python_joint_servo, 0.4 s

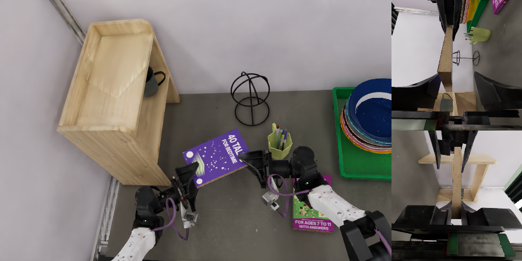R joints 25 105 60 44 -67 -92, 372 30 243, -4 100 -1, 2 1 100, 20. L joints -2 72 22 46 60 88, 332 170 218, 48 -87 -4, -11 -2 -99, 86. Camera 2 -14 1154, 45 19 -87, 9 -98 -17
right.servo_j([0.444, 1.837, 1.042, 0.760, -1.164, -1.599])
right.gripper.move(0.020)
left.servo_j([-0.034, 1.256, 0.391, 0.797, 1.046, 1.531])
left.gripper.move(0.086)

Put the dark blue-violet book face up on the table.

right.gripper.move(0.000)
left.servo_j([-0.056, 1.278, 0.427, 0.859, 0.997, 1.548])
